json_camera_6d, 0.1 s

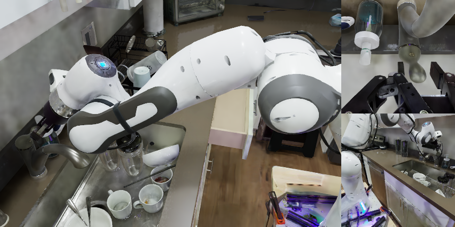R -379 50 795, -67 45 59, -23 62 -75, 42. Camera 764, 0 -77 -64
{"arm": {"position": [-0.379, 0.050, 0.795], "rotation": [0.704, 0.640, 0.309, -0.234, 0.620, -0.749], "gripper": 0.042}}

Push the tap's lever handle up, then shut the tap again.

{"arm": {"position": [-0.390, 0.052, 0.799], "rotation": [0.690, 0.648, 0.322, -0.234, 0.621, -0.748], "gripper": 0.002}}
